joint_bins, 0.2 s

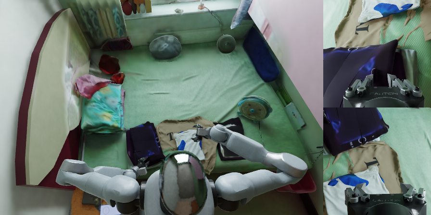R joints -5 18 -47 121 25 -38 -28, 412 -161 292, 36 36 -86, 93 -20 31, 80. L joints 8 -24 98 -115 -24 16 -35, 268 180 105, 55 -34 -77, -84 -29 -47, 33. Camera -23 49 1462, 49 1 -87, -2 -100 -2

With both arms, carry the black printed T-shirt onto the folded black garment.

128 128 128 128 128 128 128 202 112 139 126 121 121 128 157 0
